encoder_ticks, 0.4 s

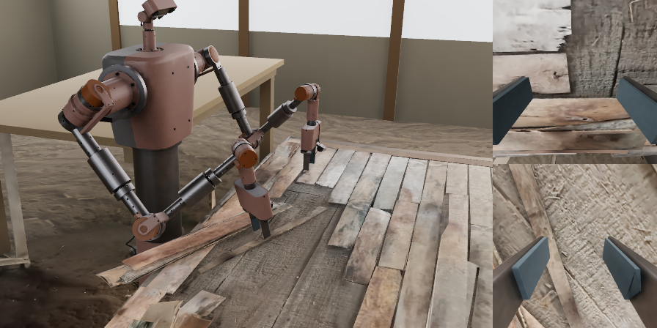R joints 133 -84 -115 -92 33 114 -16, 441 -161 65, 16 20 -97, 77 -63 -1, 50. L joints -114 -86 103 -110 -14 133 -19, 447 403 89, -2 -2 -100, -2 -100 2, 78. Camera 943 -1679 864, -32 88 -34, 94 34 0
3563,1095,742,1000,2418,3342,1870,50,749,1072,3219,799,1885,3558,1834,78

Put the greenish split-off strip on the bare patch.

3631,1009,656,1136,2394,3352,1828,49,749,1072,3219,799,1885,3558,1834,78
